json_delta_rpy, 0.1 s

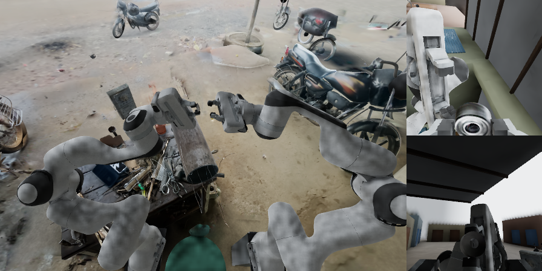R 371 2 629, -17 95 27, 98 18 0, 52. L 358 65 641, -12 -93 34, -5 34 94, 28. Camera -109 10 1072, 62 3 -78, 5 -100 0

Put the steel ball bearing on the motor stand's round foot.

{"right": {"grip": 0.67}, "left": {"grip": 0.30}}
